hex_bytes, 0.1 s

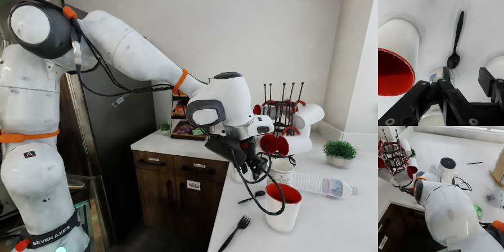R 195 309 467, 29 94 16, -48 0 87, 44. Camera 426, -1 27 96, 100 5 0

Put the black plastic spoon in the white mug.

80B8038248087FD80C805
